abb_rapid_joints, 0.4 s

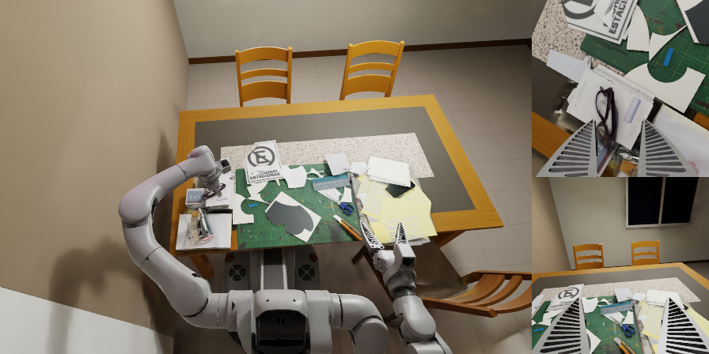R joints -134 -9 137 -168 142 -68 -7, 273 -342 425, 95 -3 -32, -3 -100 -1, 119. L joints -23 51 111 -99 -56 71 -34, 565 268 141, 17 0 -99, -83 -53 -14, 65. Camera -114 38 1359, 52 0 -85, 0 -100 0
T_ROB_R: MoveAbsJ [-134.1,-9.4,136.7,-167.8,141.6,-67.9,-7.4], vmax, fine, tool0;
T_ROB_R: g_MoveTo 118.5;
T_ROB_L: MoveAbsJ [-22.6,51.2,110.9,-99.3,-56.5,70.7,-34.1], vmax, fine, tool0;
T_ROB_L: g_MoveTo 64.8;

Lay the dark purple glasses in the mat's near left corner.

T_ROB_L: MoveAbsJ [-21.2,51.5,109.3,-98.0,-58.1,71.8,-31.8], vmax, fine, tool0;
T_ROB_L: g_MoveTo 65.2;
